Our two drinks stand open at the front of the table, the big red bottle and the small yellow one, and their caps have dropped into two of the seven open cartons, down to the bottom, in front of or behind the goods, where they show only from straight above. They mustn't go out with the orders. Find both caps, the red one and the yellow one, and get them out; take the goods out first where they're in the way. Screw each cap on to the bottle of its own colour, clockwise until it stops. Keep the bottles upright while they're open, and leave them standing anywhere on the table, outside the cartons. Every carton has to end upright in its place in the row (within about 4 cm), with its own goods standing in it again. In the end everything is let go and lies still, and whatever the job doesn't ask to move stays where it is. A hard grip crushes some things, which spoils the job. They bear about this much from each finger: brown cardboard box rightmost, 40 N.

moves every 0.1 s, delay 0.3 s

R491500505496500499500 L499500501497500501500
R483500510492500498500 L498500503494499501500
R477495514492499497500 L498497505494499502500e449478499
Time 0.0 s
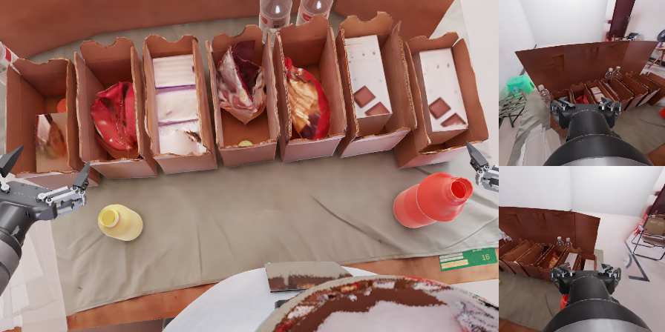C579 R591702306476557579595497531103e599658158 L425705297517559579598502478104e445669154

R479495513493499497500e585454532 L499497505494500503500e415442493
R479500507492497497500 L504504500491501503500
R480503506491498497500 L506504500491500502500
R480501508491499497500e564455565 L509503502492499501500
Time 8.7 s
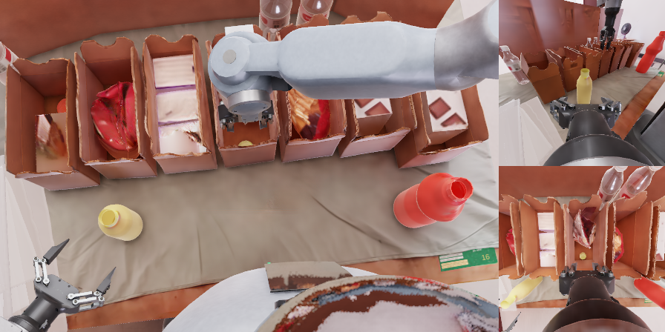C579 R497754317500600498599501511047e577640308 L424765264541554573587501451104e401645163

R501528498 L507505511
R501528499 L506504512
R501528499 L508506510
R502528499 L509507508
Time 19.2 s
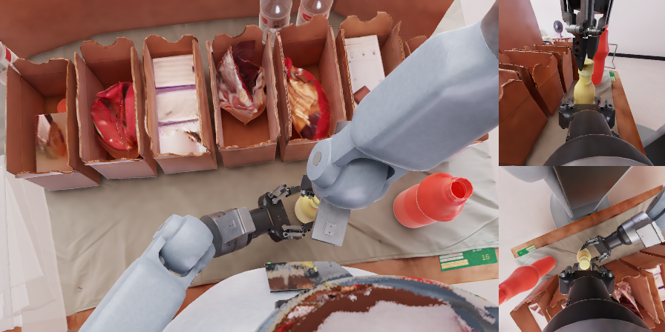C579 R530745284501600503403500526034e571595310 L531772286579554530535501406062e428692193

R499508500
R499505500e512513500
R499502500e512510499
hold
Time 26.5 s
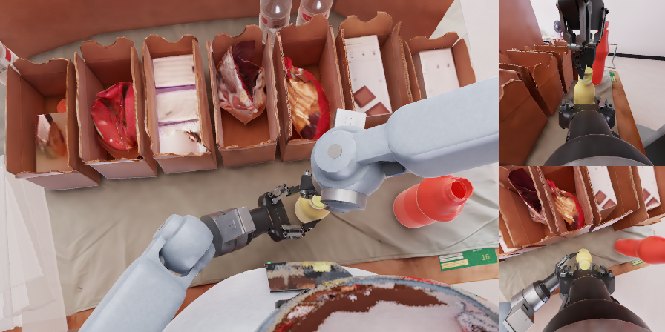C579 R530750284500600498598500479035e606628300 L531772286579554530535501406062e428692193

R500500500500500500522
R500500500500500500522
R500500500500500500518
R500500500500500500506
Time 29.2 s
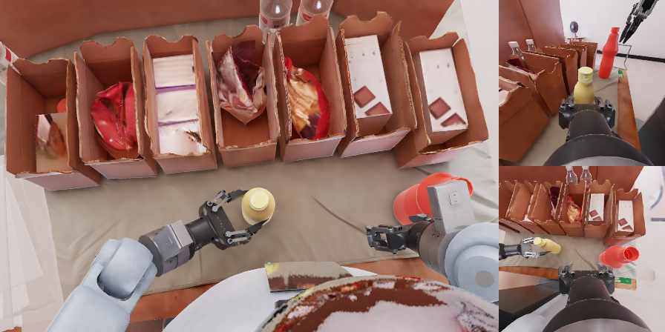C579 R559735270484595526596509525077e643611261 L500768284572555542551500414062e416679180

R514500494504496500505 L471499502501495500490
R515500495504496500500e496477509 L471499500500495500490
R518500492505493501507 L471498501500496500490
R524501490506491501500 L471498502501496500490
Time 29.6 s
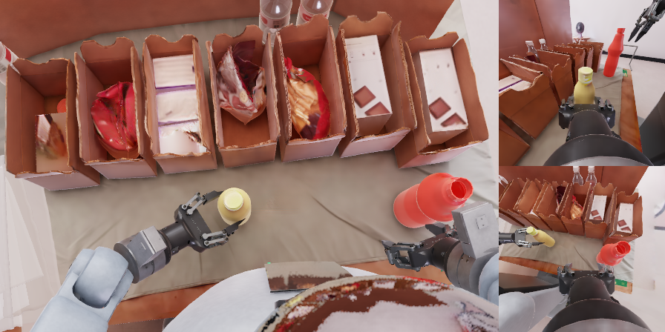C579 R564735267480594529594509534080e648605247 L488768284569554547556500417062e413675177

R528503485506490500506 L471499502501496500490e499493492
R529502486506489500505 L472499501500495500490e500493492
R520503490503494499500 L483498501500497499490
R518503492503495499505 L492501501501499499490
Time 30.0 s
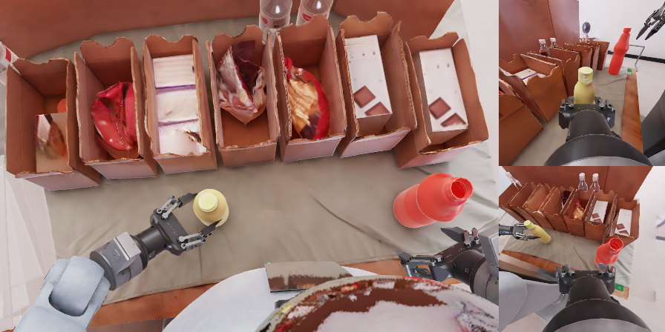C579 R571734264473590535589509546088e644596254 L476768284566555551561501421062e411672175

R515500492504494501500 L494503502
R520503489503494500500 L493503503501499500490
R513502494502496499500 L496500503
R511502495502497499500 L499500503
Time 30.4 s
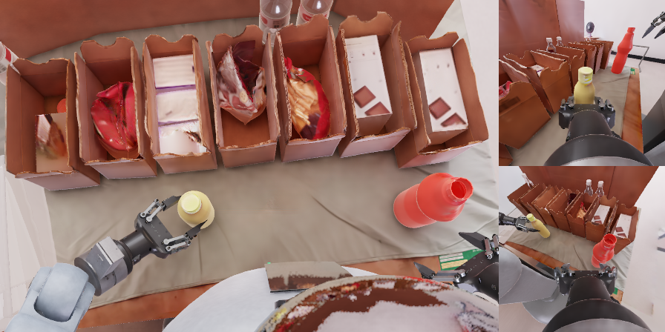C579 R578734260468587538584507554093e641592259 L471769283565555553563500422062e411670173

R509500496503496500500e503498491 L500501503
R511502495502497500500e504498489 L501502504
R509502498502498500500 L502501503
R507501499502497500500 L503500502
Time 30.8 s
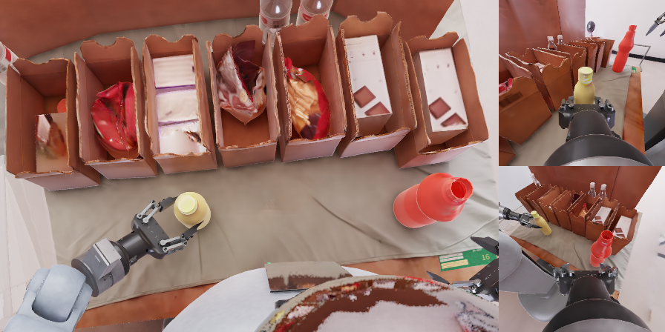C579 R582734258465585539580505560094e641592259 L470771283564555553564500423062e411671174

R507501498 L503501501
R507501497501498500500 L503501501
R506501497501497500500e503498490 L503502500
R505501498e503498490 L503501500
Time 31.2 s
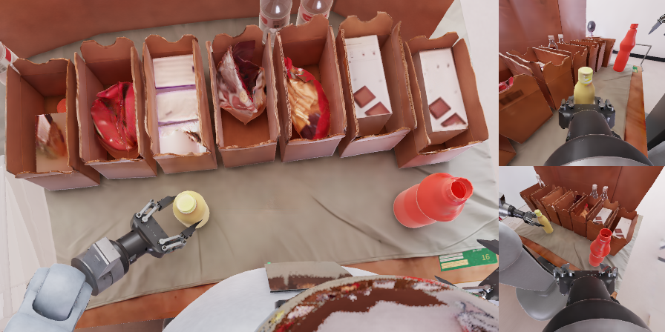C579 R584735257464584540578504562094e642591257 L469772284564555554564501423062e412672174

R503500501 L502501499
L502501499
L502501499
L502501499
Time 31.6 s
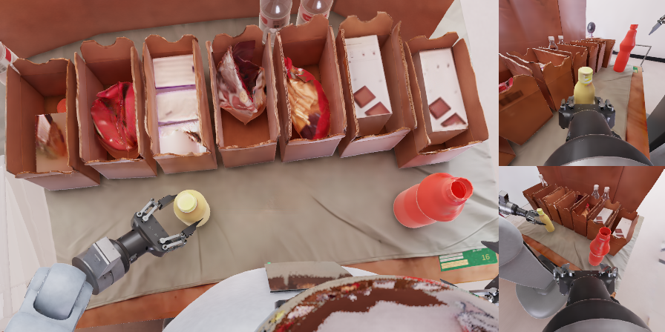C579 R586735257462584540577504564094e642591255 L469772284564554554564501423062e412672174

L502501499
L501501499
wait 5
R501510503506504503506 L501501499500500500540
R502519506512507507506 L501501499500500500540
R505523504511507507505 L490491492500499500535
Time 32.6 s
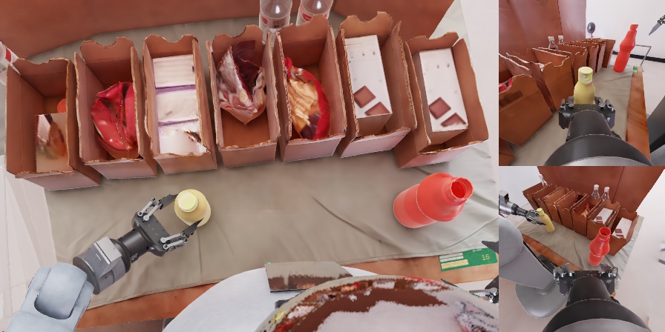C579 R586735257463584540577504564094e644593252 L470772284565554554564501423062e412672174

R508520504510506505500 L479481486500499500516
R505517505509505504500 L473478484
R506515504508505504500 L474475490500499501500
R506512506508505504500 L473473493499497502500
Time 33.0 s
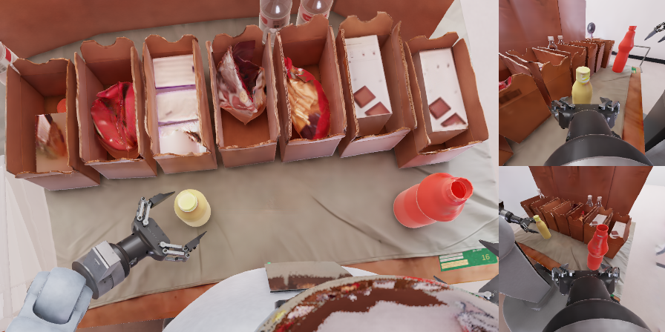C579 R586742259459572555582503558100e649605238 L467769280564554554564500423102e410668172

R507511505508504504500 L475474496499497503500
R506508505506502503500 L477474504497495504489
R507506505504501501500 L476472513495492505489
R505504506503501501500 L477468518495492506491
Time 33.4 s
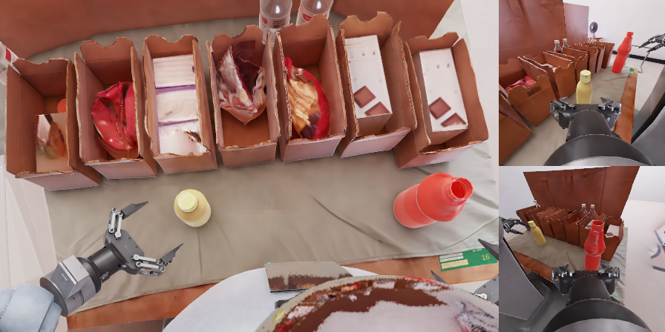C579 R587747260458562566585502552100e651615226 L457760275562557555567499425103e405657167

R502502503 L487478512498495504500
R504501504501500501500 L487478513498495504491e502492493
R505501505502499501500 L481477513495492505491
R507502506 L478468518496491505493
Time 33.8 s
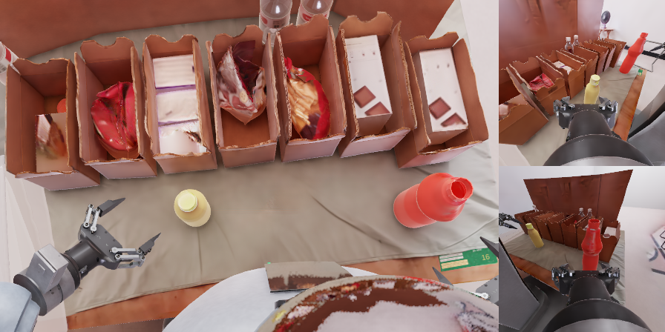C579 R589749262458559569586501551100e651619221 L449751279552564556574499433092e403649163

R504501502 L488479512498495503500
R505500503501499501500 L486480513497495504491
R507500504502499501500 L479478515494491506491
R511500505502500500500 L480474519496492506494
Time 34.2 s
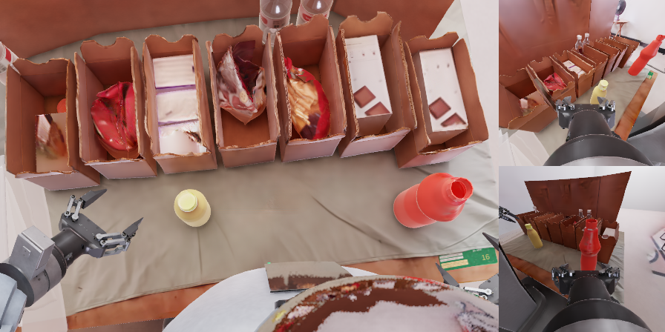C579 R591749264457558569585501552100e651620218 L442743283543571556581498441083e403646161

R512500506502499501500 L482476520495492506492
R516499511503498501500 L477477524494490507493
R515500508 L486481520497494504495e484498517
R507500503e493502476 L487486520497496502500e469484528
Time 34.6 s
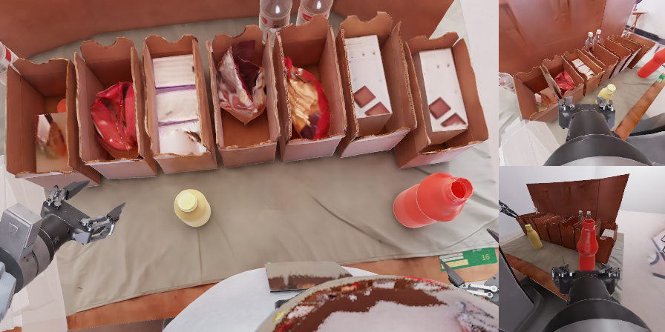C579 R593749266453555570584502555100e650620211 L433737287530580551588498452073e401645163

Re492503473 L481491520494495503500
R502499500 L478494525493494504500
L480499524492494504500e456455564
Re492504479 L481502525492494504495e468463562
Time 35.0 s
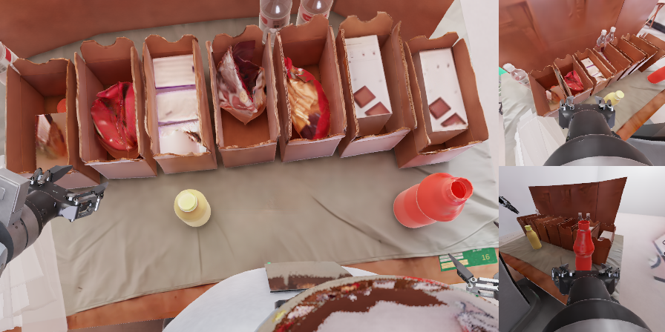C579 R596749268453554570584501555100e648620202 L427731295522585548592497461068e391640175

Re488505470 L483503526493494503495
R503499500 L483504525493494503495
L482505525492493503500e488466562
Re488506474 L482504527493493503500e492458568
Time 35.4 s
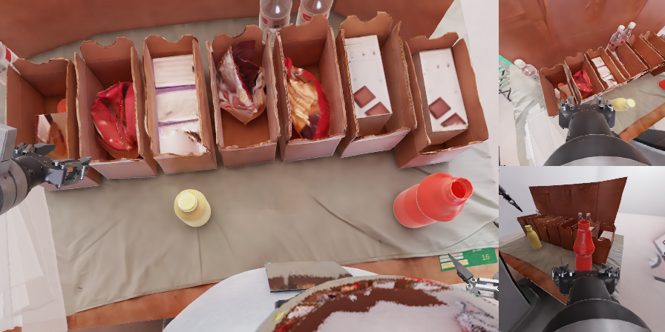C579 R596749268453554570584501555100e646621196 L420732304516591539596496471065e376625199

Re484508467 L482505526493494504500
R502500500 L483505526492494503500
L482503528493494503500e512464563
Re486508477 L481503529493493504495e517466560
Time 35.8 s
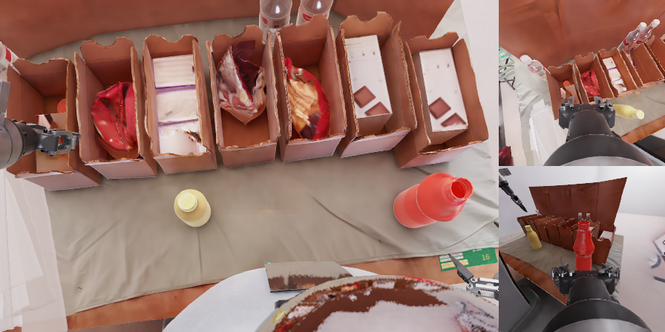C579 R596749268453554570584501555100e643622190 L414734312510595528598495481063e373613223

Re483509472 L481503527493493504495
R502499501 L482504527493493503495
L483504527493493503500e526482550
Re486508480 L486503527494494502500e529482549
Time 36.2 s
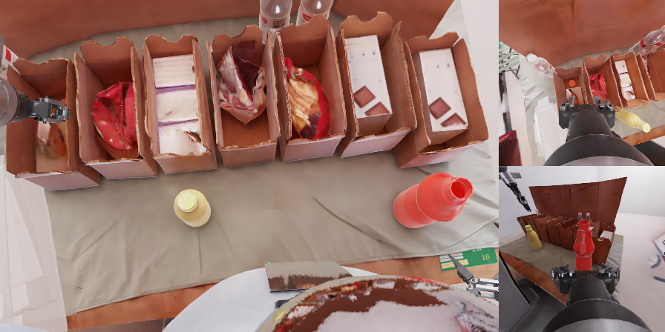C579 R596749268453554570584501555100e640624184 L408736322505598518600496491059e378601247

Re483510477 L485502522495495503500
L486503516495496503500
L493502510497498501500e519492523
Re487508485 L497500511499498500500e521489523
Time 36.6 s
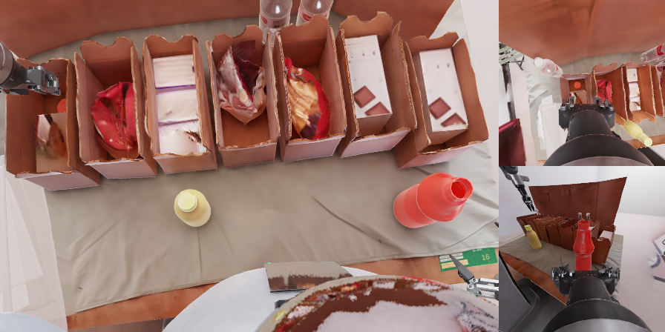C579 R597749268454554570584501555100e637625179 L403737330502600508600498501057e386595265

Re484510481 L493500509498498502500
L494500510498498502500
L497501507
L499501507499499500500e520493519
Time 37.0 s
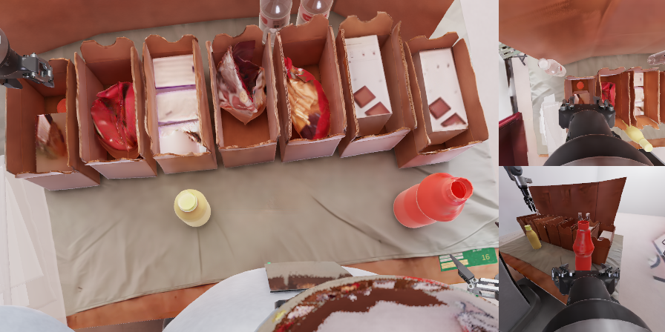C579 R597749268454554570584501555100e635627176 L400738334500600504600500505057e393593273

Re487509486 L501500508498499500500e525491522
Re485510485 L496499509
L495501506499499501500
L499502502e517496513
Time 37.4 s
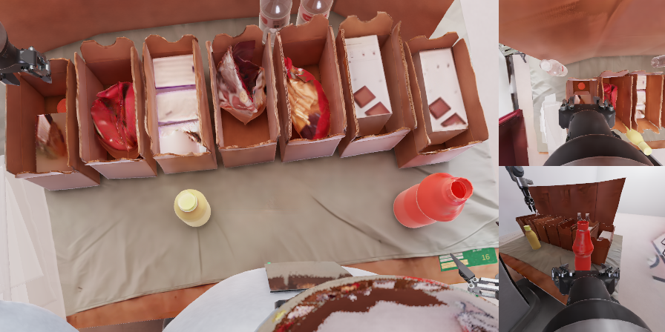C579 R596749268453554570583501555100e633628173 L399738336500600501600500507057e398592279

L501500502e516494512
Re492506493 L500498502
Re493506493
L501500502
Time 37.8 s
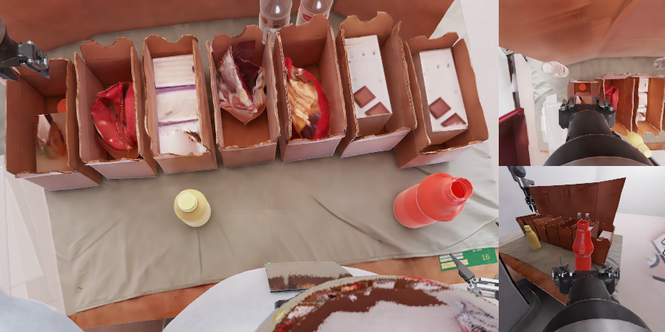C579 R597749268454554570584500555100e630629170 L398739337499600500600501507057e403591283

L501500501
hold
hold
hold
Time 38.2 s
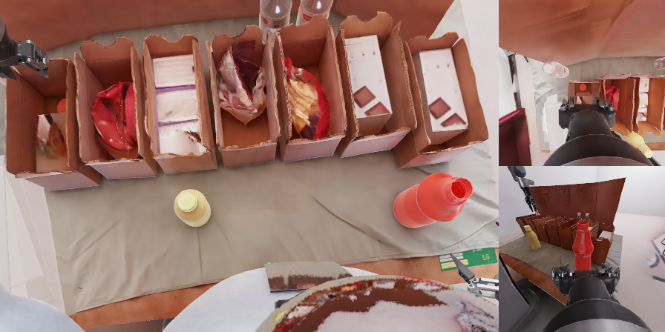C579 R597749268454554570584501555100e629630169 L398739337499600500600501508057e404590284

hold
hold
R497503504 L500511500500500500495
R494505508 L500522501499500500495
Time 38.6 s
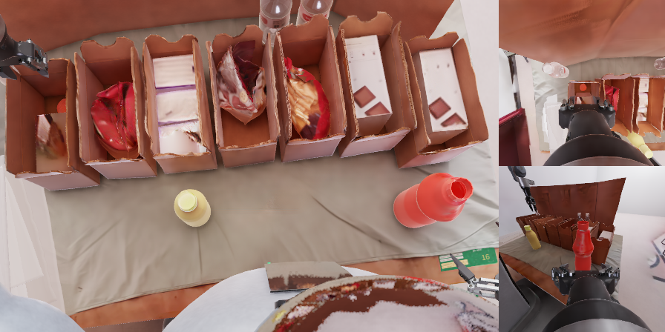C579 R597749268453554570584501555100e629631169 L398739337499600500600501508057e404591285

R493506510 L500529500499501499495
R493506510e493515497 L500528503e512520515
R493506510e492516497 L499528502e513520515
R494505510 L497528500
R494506510 L496528498
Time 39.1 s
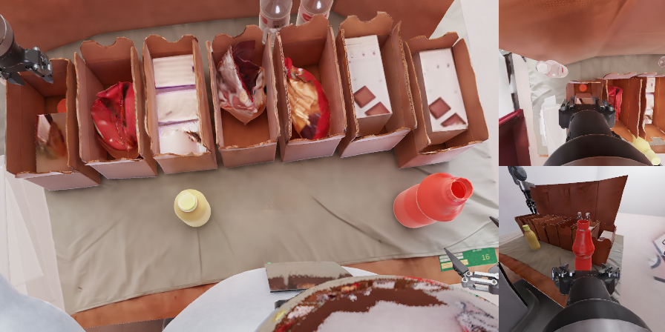C579 R594751271453554570583501555100e628634169 L398749338500600500600500507051e406598288

R493507509 L499528500
R494507509 L502527503
R494507509 L501528502
R494507510 L501528502
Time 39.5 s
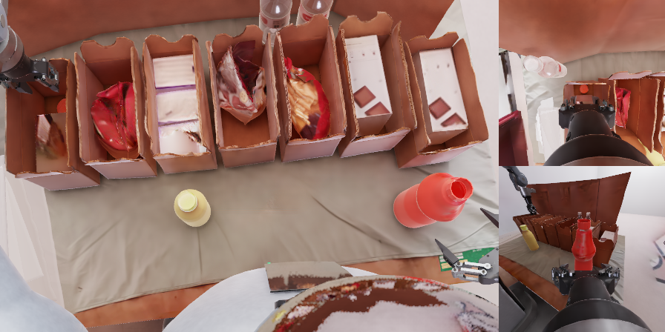C579 R591753276453554570583500555100e626639169 L397760337499600499600501506051e409607292

R494507509 L501528502
R495506509 L500527503
R495507509 L500528503
R495507509e495513502 L500526502
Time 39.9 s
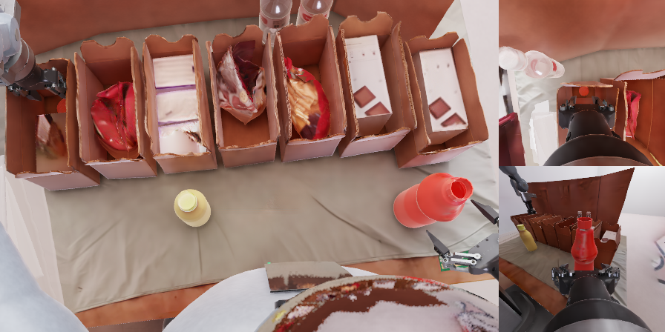C579 R588755280453554570583500555100e626644171 L397771337499600499600501506051e411617294

R495506507e495511501 L501522502
R496505505 L501517503
R498503502 L501509503
R499503501 L501507502
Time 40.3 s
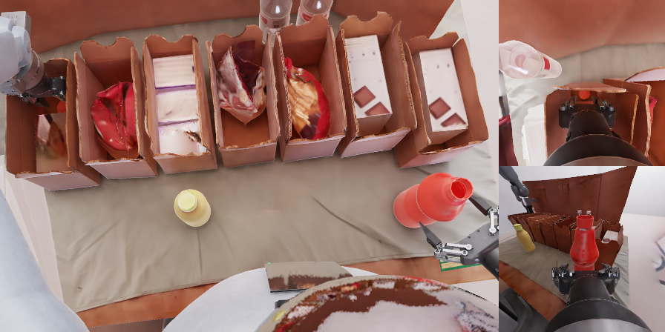C579 R586757283453554570583500555100e625647172 L397782337499600499600501506051e414627295

R499504502 L501508502
R499503502 L502509500
R500503501 L501507500
R499503501 L502506501
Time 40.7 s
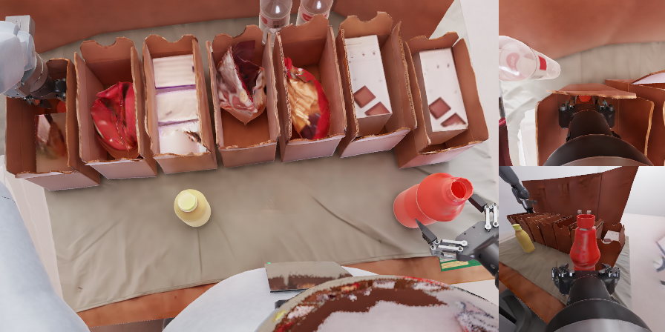C579 R584758285453554570583501555100e624649173 L397785338499600499600501506051e415632295

R499503501 L502506501
R499503501 L502506501
R500503501 L501506500
R500502500 L501504500
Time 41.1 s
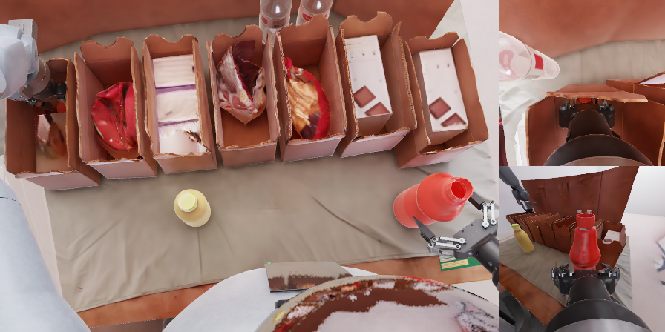C579 R584759286453553570583500555100e624650173 L397788337499600500600501506051e416635295

R501502499 L502502500
R500502498 L502500501
R500502498 L502500501
R501502499
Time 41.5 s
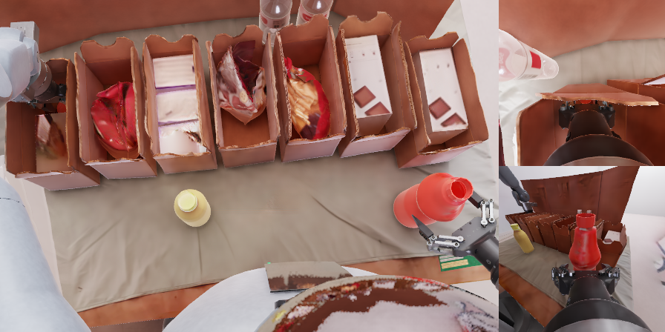C579 R584759286453554570583500555100e624651173 L397789337499600500600501506051e416636294

L502500500
hold
hold
hold
hold
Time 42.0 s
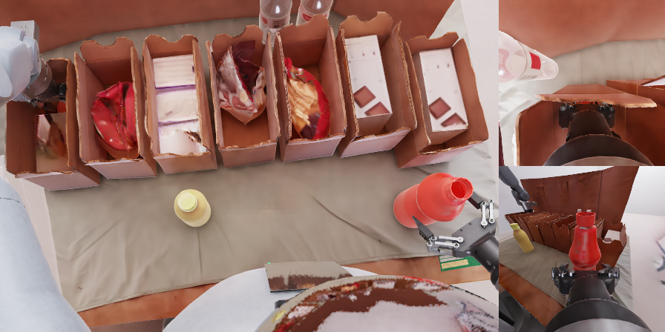C579 R584760286453554570584501555100e624651173 L397789338499600500600501506051e416637294

R500500500501500500468 L500500500500500500477
R500500500501500500468 L500500500500500500477
R500500499500500500476 L500500500500500500484
R499500499500500500484 L500500500500500500486
R500500499500500500484 L500500500500500500486
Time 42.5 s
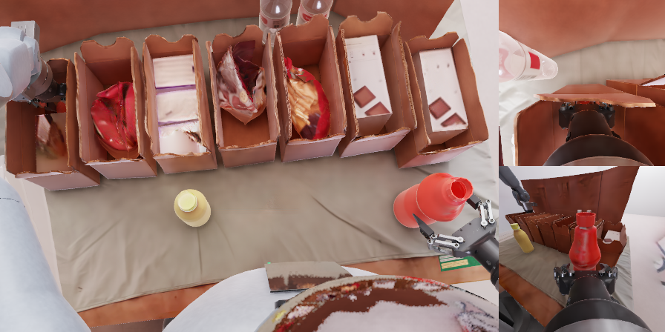C579 R584759286453553571584500555085e624651173 L397789338500600500600500506042e416636294

R500500499500500500484 L500500500500500500486
R499495500 L500485500
R498490500 L500470500
R497485501 L497461502
R497485505 L497475498
R491485509503498501490 L498477497
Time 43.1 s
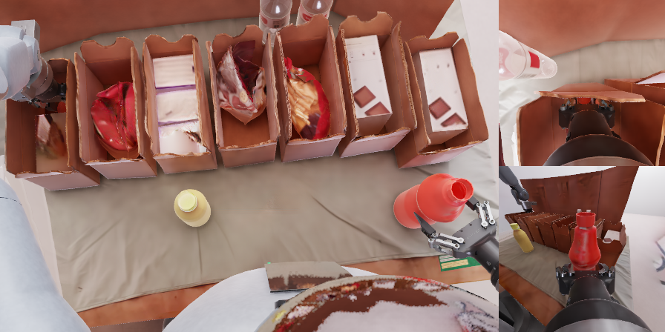C579 R584759285454555570584501555085e624650173 L398784338500600500600500507042e415631295

R486487510503496501490 L497470497
R482488508503496501490 L496462500
R486489508503497501490 L497475498
R485489509503497501490 L497476496
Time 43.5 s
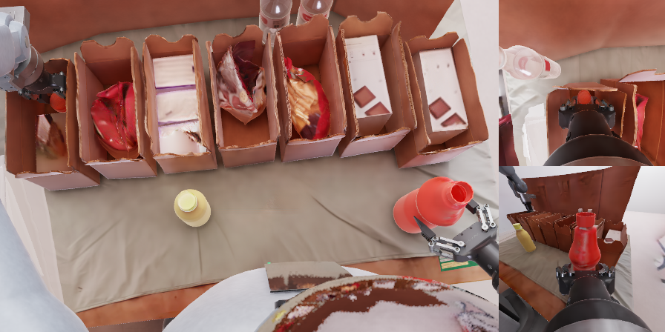C579 R582758284453556568583501556085e625648172 L398772338500600500600500507042e412619294

R482490510503496501490 L496469496
R478490510503496501490 L496462500
R484490509503497501490 L498475499
R484489509503497502490 L498476497
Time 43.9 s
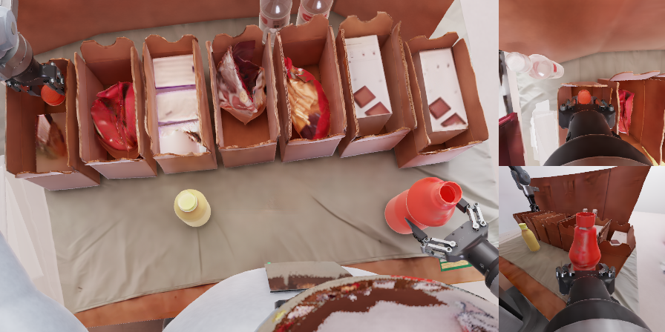C579 R577757283450556566580501560085e625649173 L398760338500600500600500507042e409608293

R481490509503496501490 L497470495
R477490509503495501490 L496462499
R484489509503497502490 L497478498e507479499
R481489509503496502490 L504484493e510480500
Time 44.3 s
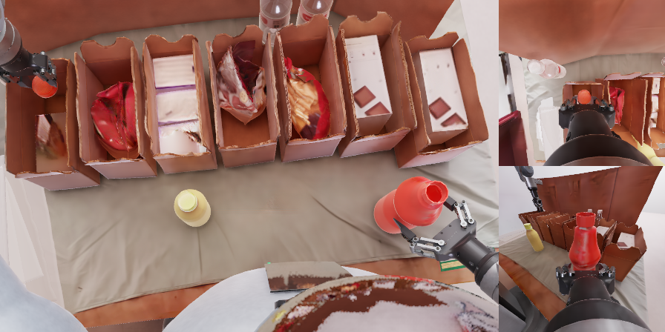C579 R571757283447556564577501564085e625650174 L398748338500600500600500506042e408597290

R474491509503495501490 L510482488500499501490
R467490509503493501490e496512504 L516482487500498501490
R467488509503494502490 L520489483500498500490
R468488510503494502490 L522493481500498500490
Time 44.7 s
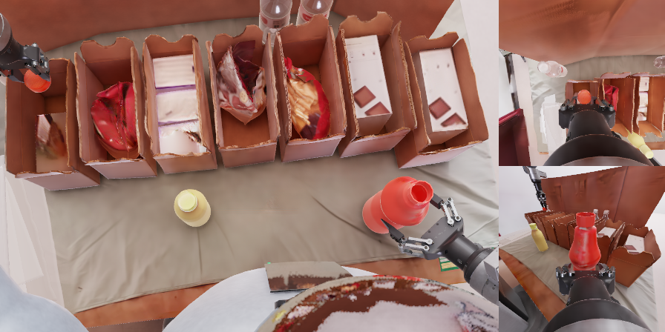C579 R564758283443556560573501568085e625652176 L401739336500600500600500508042e410588288

R467489509503494502490 L521492481
R467489509503494502490 L521492482499498501490
R466489508503493502490 L521492482
R466489509503493502490 L521492482500498500490e494490490
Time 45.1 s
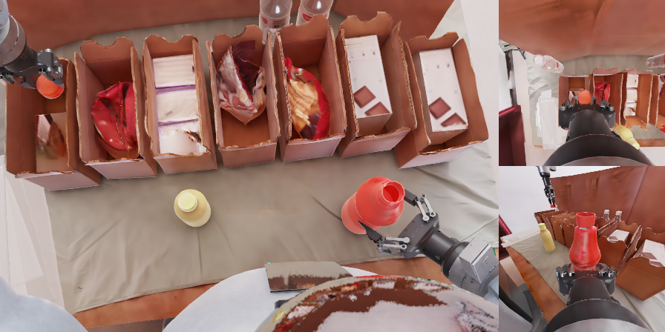C579 R553758283438556555567502574085e624657178 L410735330500600500599500511042e410581285

R467488509503494502490 L522491483e490492488
R467488509503494502490 L524491484500498499490
R466488508503494502490 L525491484500498500490
R466488508503494503490 L523492484500498501490e490497489
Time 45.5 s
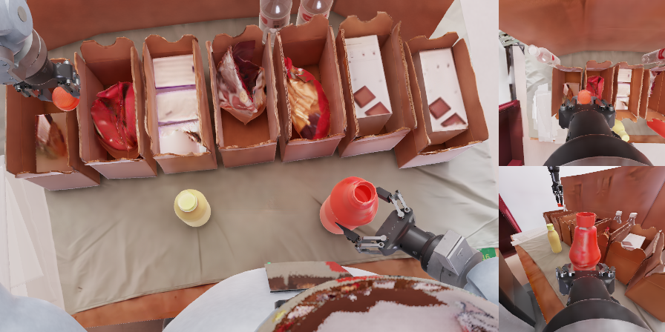C579 R541758283434556549560502580085e623661181 L418732324499600500599501514042e410576282

R466488508503493503490 L524492484500498500490e484500487
R467489508503493502490 L525492484501497499490
R468489508503494502490e490517508 L525491484
R467489507503494502490e489517508 L524491483500499500490e473513483
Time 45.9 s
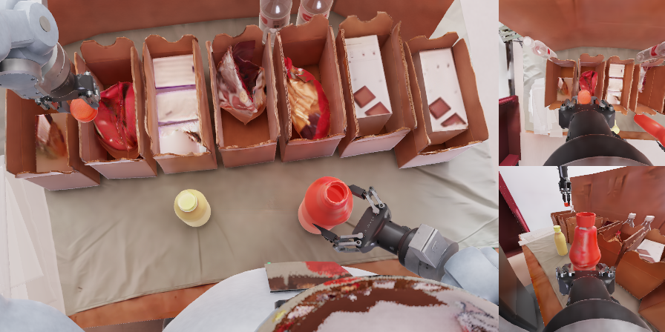C579 R529758283429556543553502585085e620667184 L428728317499600499598501518042e407575278

R466489507502494502490 L524491484500498499490e458528476
R467488508502494503490 L525492484500497498490
R466488508503494503490 L526492484
R467490507503494502490 L526492483500498500490e472539485
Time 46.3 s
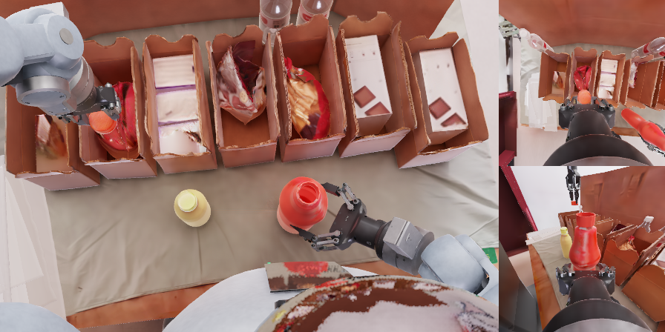C579 R518758283426556537545502589085e617673188 L437725311499600500598501521042e399579273

R468491506502494502490 L525493483e474543486
R468490507502494502490 L526493482500498499490
R468490507502494502490 L525493483500497499490
R469491506502494503490 L525493482e490536495
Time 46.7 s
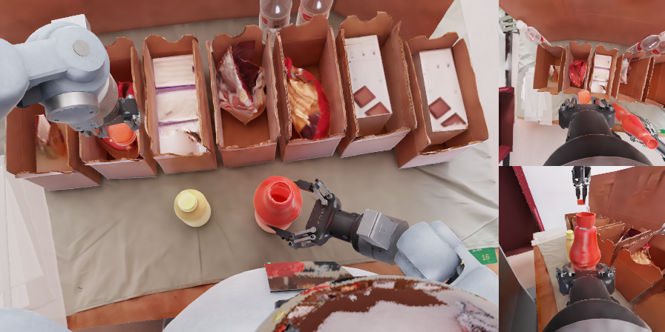C579 R507758283422555530537502593085e613679193 L447721305498600500597502523042e388593266

R470492505502494503490 L524493482500498499490
R480497505502496502490 L524492483500498499490
R489501505502499502490 L524492483500498500490e501528504
R498503504 L524493482500497500490
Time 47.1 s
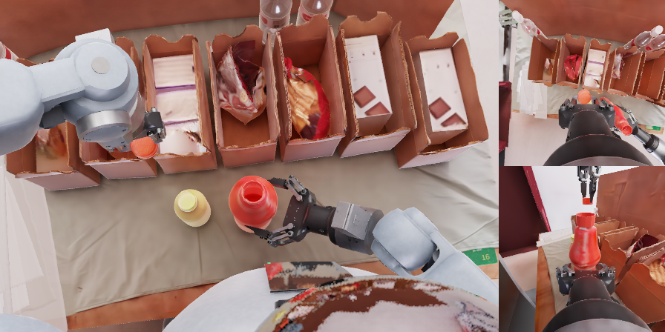C579 R496758283420555524529502596085e609684198 L457718299499600501596501527042e384606264

R503503502 L525493482
R504502502 L524492482500499499490
R504502502 L524492483500498499490
R504502502 L523493483499498500490
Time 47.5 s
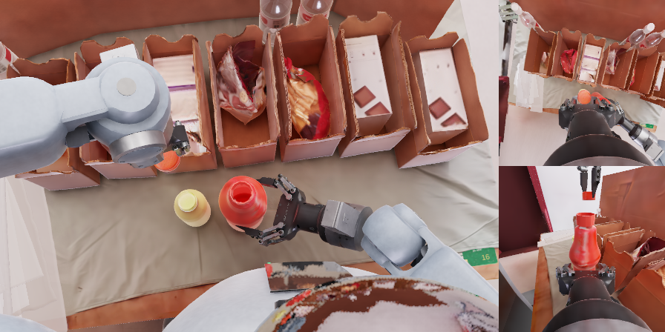C579 R494759283418553523528501596085e607686199 L466715293499600501595501530042e385616267

R503502502 L524494483499498500490
R503502503 L525496484
R503502503 L525497485500498500490
R503502502 L525499486500497500490
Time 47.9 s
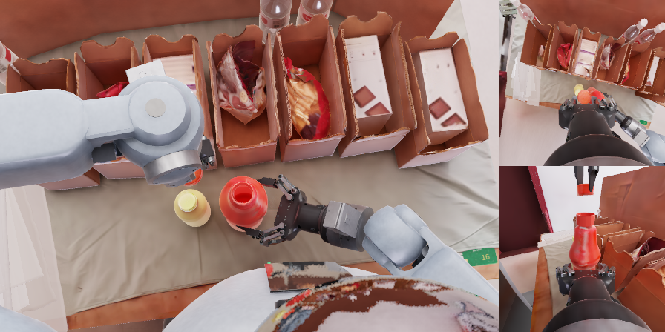C579 R494759283418552524528501596085e607686199 L476712287499600500594501534042e390622273

R503502502 L525501487500497500490
R503502502 L523503489499497500490
R503502502 L519504491
R503501502 L515504494500498500490
